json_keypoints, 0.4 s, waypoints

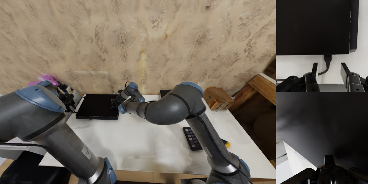R 577 249 65, -21 72 -66, -7 -69 -72, 1. L 570 601 77, -1 -14 -99, -100 7 0, 40. Camera 66 1 753, 72 0 -70, -4 -100 -4
{"right": {"points": [602.3, 163.0, 144.2, 577.9, 256.5, 72.2, 576.5, 242.0, 57.0]}, "left": {"points": [570.5, 617.5, 195.9, 539.8, 602.9, 77.0, 599.4, 599.0, 77.1]}}

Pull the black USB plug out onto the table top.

{"right": {"points": [601.5, 162.7, 139.9, 576.9, 256.0, 67.8, 575.5, 241.3, 52.4]}, "left": {"points": [571.4, 611.2, 154.8, 540.5, 596.3, 36.1, 599.5, 592.5, 35.9]}}
